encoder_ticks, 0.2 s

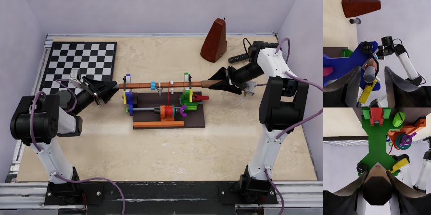R joints -6 117 94 -74 -43 81, 375 -199 136, -2 69 -72, -100 -1 2, 28. L joints 3 108 27 84 48 -90, 369 174 141, 71 -70 3, -5 -1 100, 36. Camera -165 -13 957, 48 1 -88, 0 -100 -1
1983,3381,3115,1210,1555,2967,28,2079,3281,2356,3006,2591,1026,36

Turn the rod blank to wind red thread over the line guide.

1978,3385,3117,1197,1547,2956,17,2080,3282,2356,3009,2588,1025,36
